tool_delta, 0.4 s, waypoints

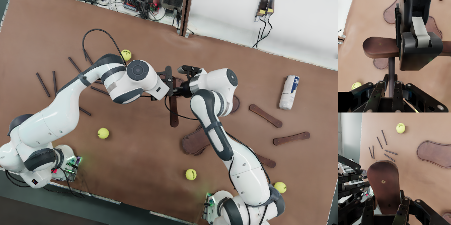R 2 1045 145, -67 74 -8, 73 68 8, 47. L -56 1036 171, 12 99 0, 6 -1 -100, 14. Camera 1436, 1 100 6, 100 -1 0

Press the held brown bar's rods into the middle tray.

R418492488502499500500 L497496505500501498486
